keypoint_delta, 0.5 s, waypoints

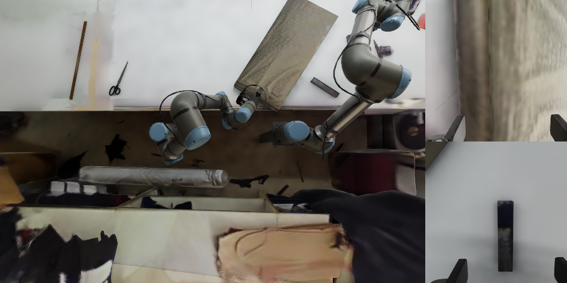R 821 1169 703, 0 100 0, 98 0 17, 87. L 200 1221 355, 38 71 59, 38 -70 60, 87. Camera 1283, -8 100 4, 100 8 0

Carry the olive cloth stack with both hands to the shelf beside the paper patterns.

R500500500496500499504500501 L500500501486529474518470525
